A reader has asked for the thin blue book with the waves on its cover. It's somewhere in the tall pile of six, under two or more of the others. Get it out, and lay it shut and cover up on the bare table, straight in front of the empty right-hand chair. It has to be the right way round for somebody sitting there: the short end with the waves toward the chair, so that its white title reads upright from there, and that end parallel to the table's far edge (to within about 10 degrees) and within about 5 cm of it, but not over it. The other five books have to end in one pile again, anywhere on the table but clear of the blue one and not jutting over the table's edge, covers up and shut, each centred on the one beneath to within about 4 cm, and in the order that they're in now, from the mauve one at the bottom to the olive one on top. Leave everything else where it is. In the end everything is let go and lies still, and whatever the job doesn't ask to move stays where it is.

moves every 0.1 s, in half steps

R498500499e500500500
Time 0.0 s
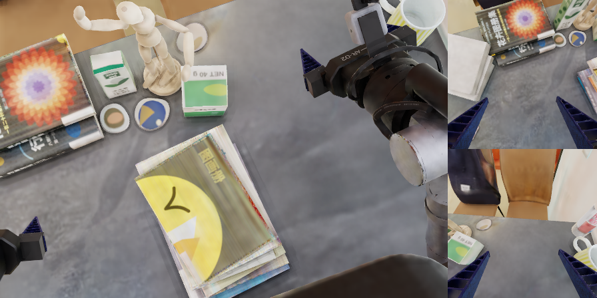C579 R539702331465560572589499545104e581696235 L415704260494584553600502509103e426680174

R495502497498500504500e502500501
R488504496495502506500e504500505
R485506494493504510500e505498507
R476508490490502511500e507498508
R472510488489504512500e511498510
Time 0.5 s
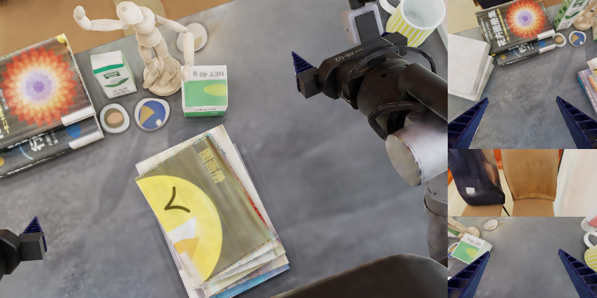C579 R535703330462562569590509542104e582695236 L415704260494584553600502509103e426680174

R469512486485506515500e511496510
R466516483482506518500e511496513
R466518478480506517500e513496514
R464520474477508518500e515494515
R463522472475510518500e515494515
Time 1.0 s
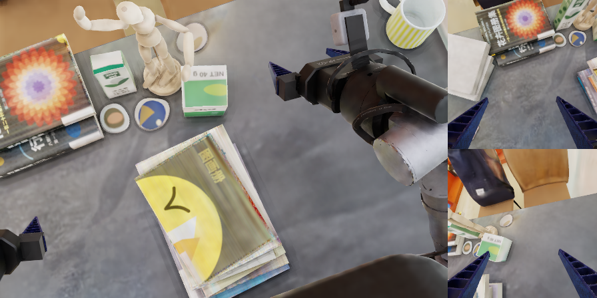C579 R526707324456567560590532531104e585694239 L415704260494584553600502509103e426680174

R466526469474510516500e517494515
R468530466472512515500e517492515
R470532462469514516500e519492516
R475532458466516514500e518492518
R479534458465518511500e518490518
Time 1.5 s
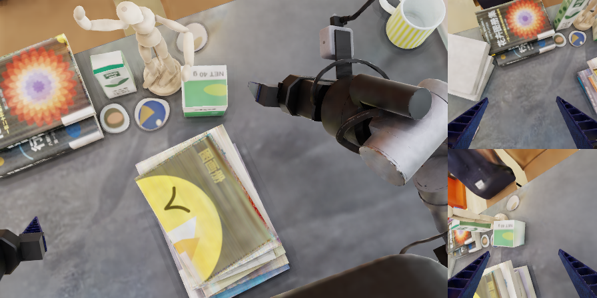C579 R518715314453575546586551505104e590692244 L415704260494584553600502509103e426680174

R482536457466518509500e518490518
R486538452464520508500e520488517
R491538452463522506500e519488519
R497538453463524501500e517488520
R502538452462526499500e517488520
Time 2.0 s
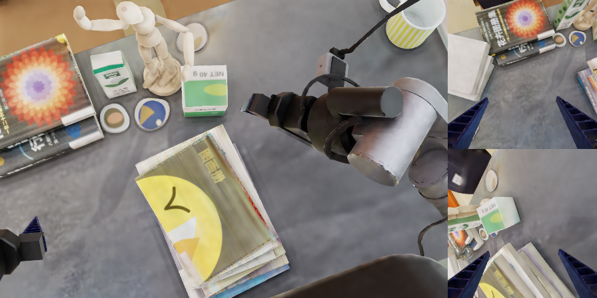C579 R516725301456585528580551468104e594689248 L415704260494584553600502509103e426680174

R506538454465526498500e519488516
R512538455466526496500e519488515
R516536456467528494500e518486514
R519534458468528492500e517486515
R521532459471528492500e515486515
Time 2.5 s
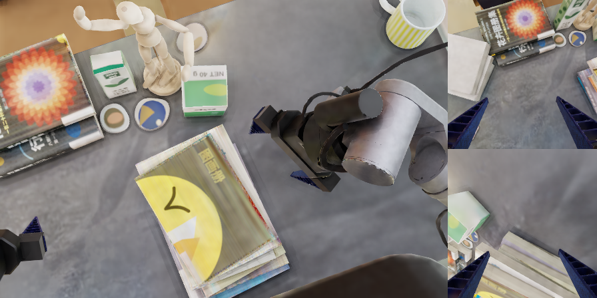C579 R519734290465593511568533434104e599686252 L415704260494584553600502509103e426680174

R524530463473528491500e514488512
R525526465474526489500e511488513
R525524470477524488500e511488513
R523522473481522488500e510488512
R524520474483520489500e512490508
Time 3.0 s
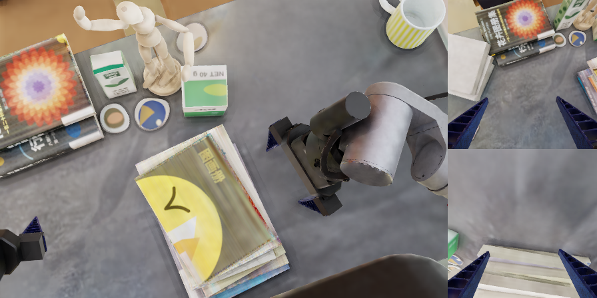C579 R525740281475597498552511415104e602683255 L415704260494584553600502509103e426680174

R523516478485518490500e510492507
R520512483488516492500e508492506
R515510488490512493500e506494505
R512508490494510495500e503496504
R507504495497506496500e503498504
